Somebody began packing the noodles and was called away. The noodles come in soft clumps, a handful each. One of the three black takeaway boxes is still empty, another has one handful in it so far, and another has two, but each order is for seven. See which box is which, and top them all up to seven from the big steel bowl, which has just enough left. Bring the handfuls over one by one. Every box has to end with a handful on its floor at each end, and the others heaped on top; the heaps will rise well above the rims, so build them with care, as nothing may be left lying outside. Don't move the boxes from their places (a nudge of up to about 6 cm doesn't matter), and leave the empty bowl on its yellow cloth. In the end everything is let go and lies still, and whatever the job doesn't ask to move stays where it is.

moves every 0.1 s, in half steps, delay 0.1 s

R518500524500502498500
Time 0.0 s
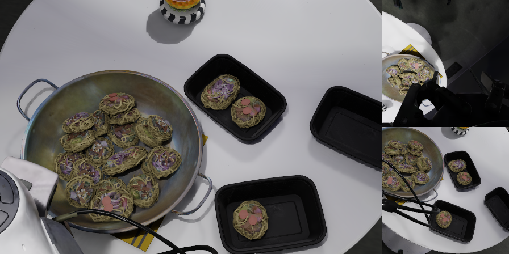C562 R444705305484598512411491455088e523601208

R533502549498504498500
R537502554498504496500
R531502551496504496500
R533500549497506494500
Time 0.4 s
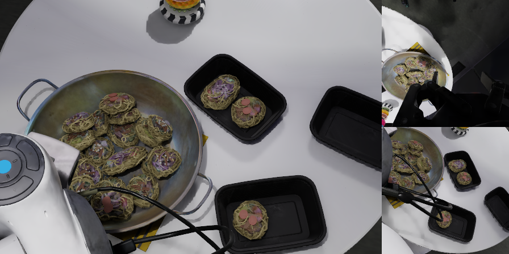C562 R449705313486598511410492457088e521601212

R544500560497508494500
R526500541
R521500534498504496500
R530500541497506494500
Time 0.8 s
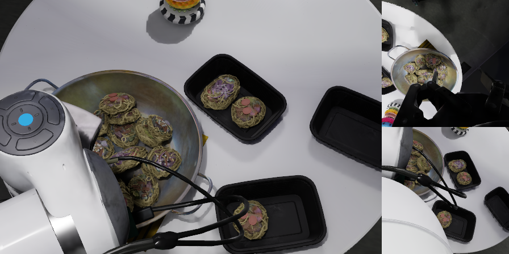C562 R456705323490599510408494461088e518600219

R546502565497508492500
R526502543498504496500
R521500534498504496500
R532498539497508494500
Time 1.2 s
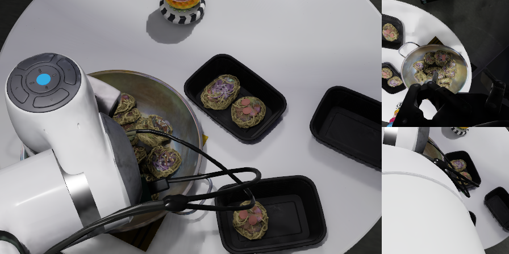C562 R462706333494599509406497465088e515601225

R546500563497510492500
R542504566497510492500
R537502558497508492500
R534498547497508492500
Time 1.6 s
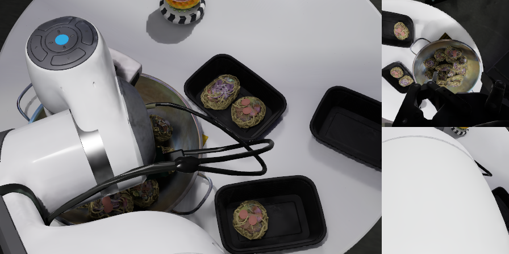C562 R471706344499600507404501472088e513602233

R535498550497508494500
R537500554497508492500
R530500543499506494500
R526500543499506494500
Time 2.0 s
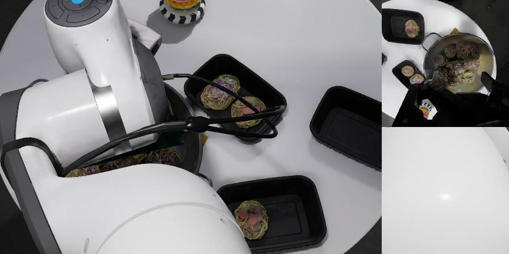C562 R478706355505600505403506478088e510604242

R528500543499508494500
R541498554499508494500
R537502554497506494500
R530500545499506494500
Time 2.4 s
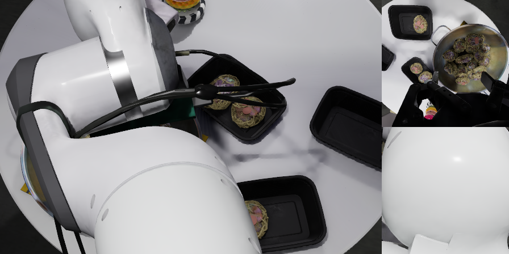C562 R485706364509600504402509483088e509607249

R528498543499506494500
R528500539498504496500
R527500537498504496500
R523500536
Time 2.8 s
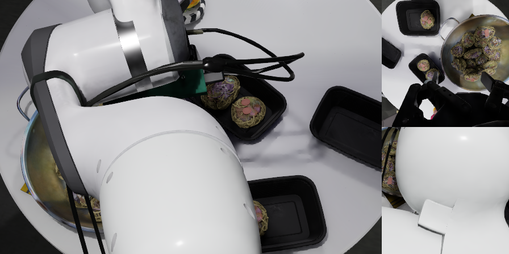C562 R491707373512599503402512486088e507610256

R519500530498502498500
R514500517
R511498515500502498500
R509498513
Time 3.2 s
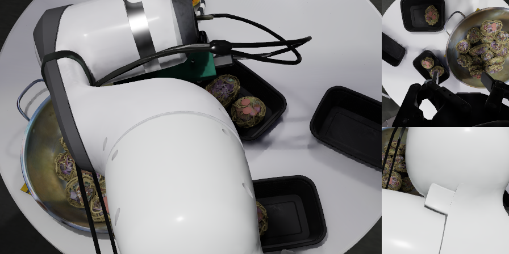C562 R495707378514599502402514488088e507613261

R511500515
R507502513
R507500511
R507498511498502500500
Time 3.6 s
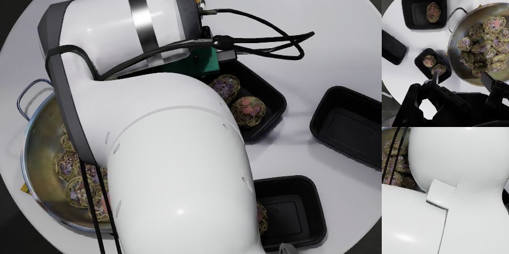C562 R496707380514599503402514489088e507614263

R509500513
R507500513
R503500506
hold
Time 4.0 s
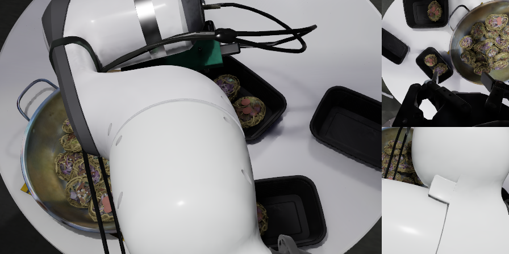C562 R498707383515599502402515489088e506616265

hold
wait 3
R480520500502510502500
R458540500502520504500
R446552501503528506500
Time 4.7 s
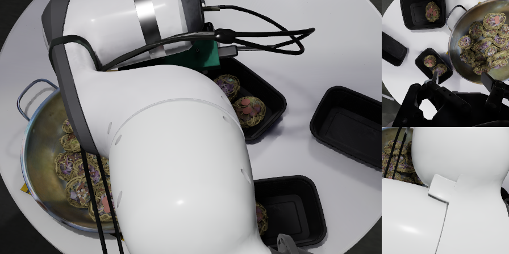C562 R495709383513599502401513494088e506616266

R452548501503530506500
R462536500503530508500
R462536500501530508500
R462536502501530506500
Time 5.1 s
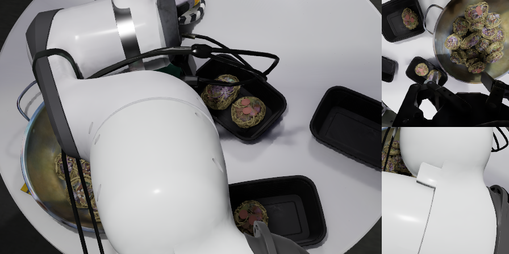C562 R485718382508600501402508516088e503619268

R464536503501528506500
R468530503501524506500
R472526501501522506500
R474526502502518504500
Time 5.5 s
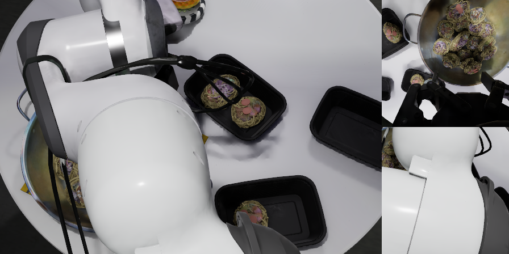C562 R479724382504600500406504533088e501621271

R474524502502514502500
R484516500500510500500
R488512503500508502500
R490510503500508502500
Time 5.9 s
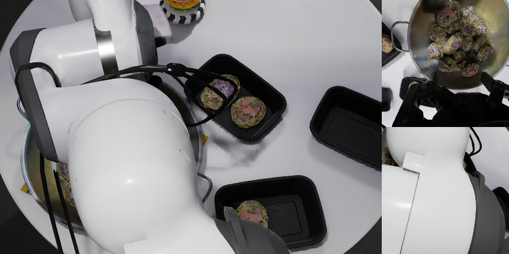C562 R474729382502600500410502544088e499623272

R488514501500506502500
R490510501
R490508503502504500500
R492508501
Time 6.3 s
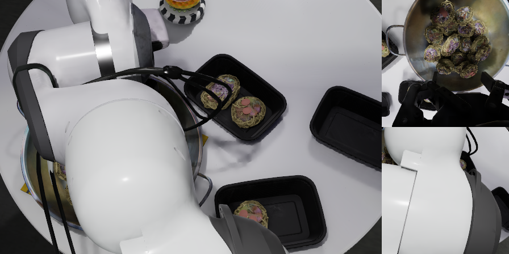C562 R472731382501600499412501547088e498624273

R488512501500504500500
R490512501
R494506503
hold
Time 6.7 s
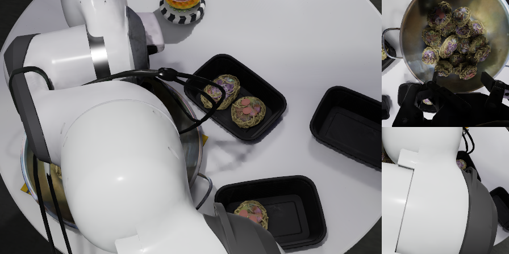C562 R470733382501600499413501549088e497625273

hold
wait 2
R511514495500486502500
R523528488500470502500
R530532485502464502500
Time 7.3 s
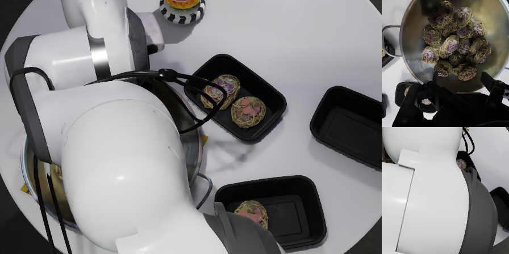C562 R471734382500600499409501542088e497625274

R524524484502464500500
R515518485500462500500
R517520488500462500500
R521520492502464500500
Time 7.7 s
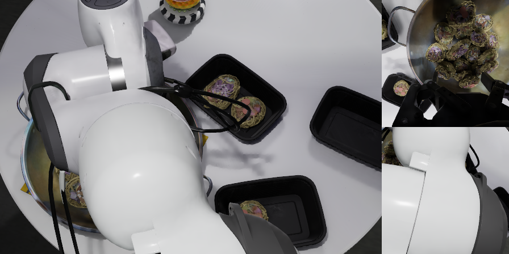C562 R475740379500600499401500516088e500624273

R519518490502464500500
R515516487500464500500
R517516490500464500500
R517518492500462500500
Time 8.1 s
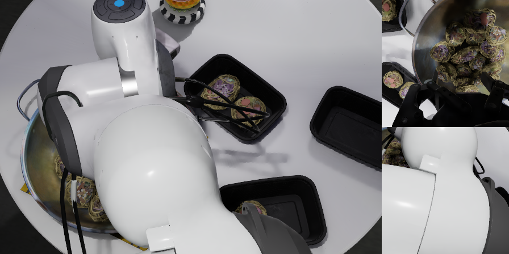C562 R479744377500600499401500489088e503624274

R515518489500462500500
R517520490502464500500
R517520492502464500500
R517522490500464500500
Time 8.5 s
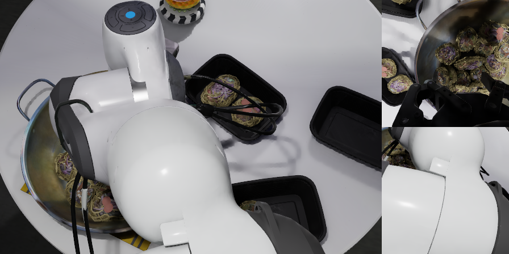C562 R482748375500600500407500462088e505624274

R515522489500464500500
R513528493502462500500
R513532491502462500500
R511536493500468500500
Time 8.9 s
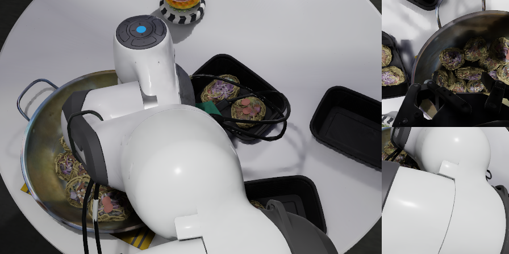C562 R485752374500600500419500441088e507624275

R511540495500474500500
R506542499500486500500
R502538500
R500520500
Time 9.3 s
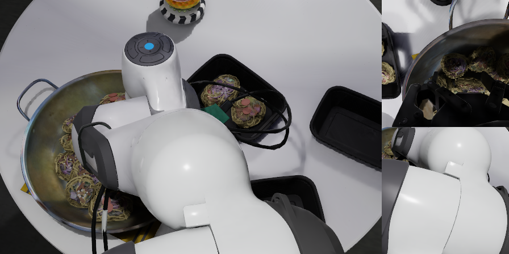C562 R487761372500600500431500427088e508627278

R500514502
R502516500
R502520502
R502514502
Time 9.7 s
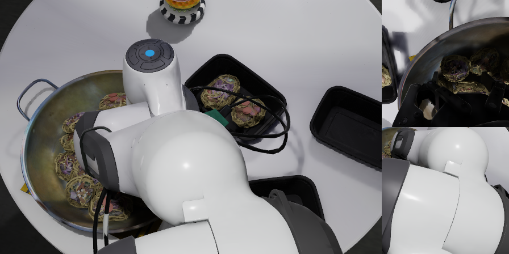C562 R487764372499600500431499427088e508629280

R502510502
R502510500
R502516500
R502516502
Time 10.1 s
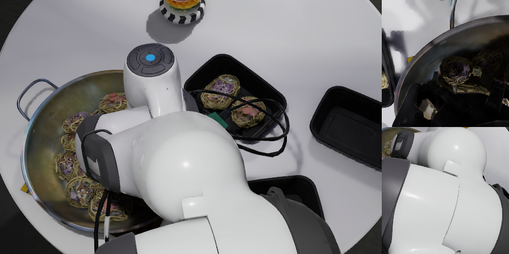C562 R487768372499600500431499427088e508631281

R502508502
hold
hold
hold
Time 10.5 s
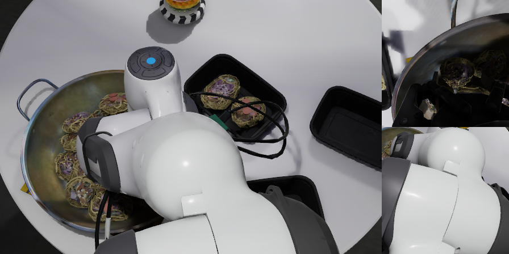C562 R487769373499600500431499427088e508632282

hold
hold
hold
R500500498500500500460
R500500500500500500460
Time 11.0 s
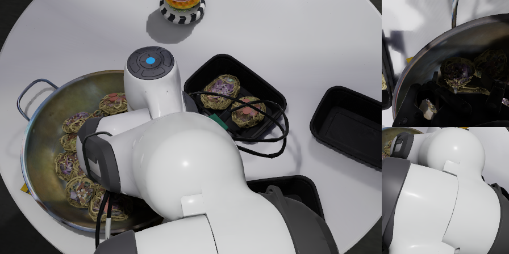C562 R487769373500600500432500427086e508632282

R500498500500500500460
R500498500500500500460
R500500500500500500460
R500502500500500500460
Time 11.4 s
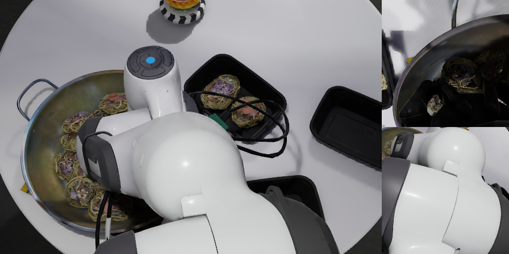C562 R487769373500600500432500427060e508631282

R500500500500500500460
R500496500500500500460
R500488500500500500460
R500478500
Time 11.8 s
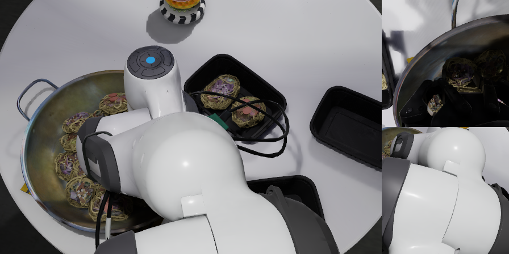C562 R487769373500600500432500427058e508631282

R500466498
R500462498
R500452498
R502444498
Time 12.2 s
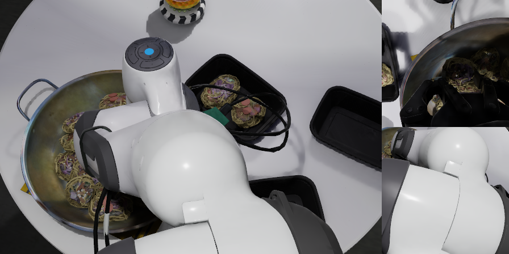C562 R487762373500600500432500427058e508628279

R509424493500496500490
R513414489
R521406486498494500490
R525408486498494502490
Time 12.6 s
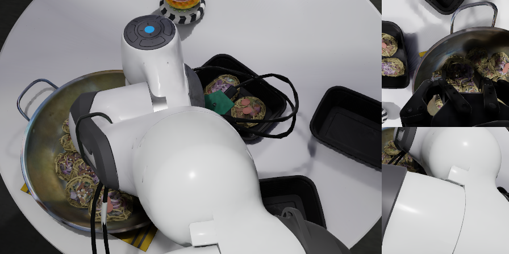C562 R489749372501600501433501426058e509622273

R515448491
R505486494
R494510499
R498502504
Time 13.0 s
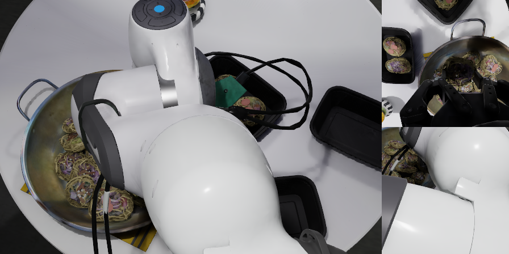C562 R492738370500600499435500424058e512616267

R500492502
R500496500
hold
hold
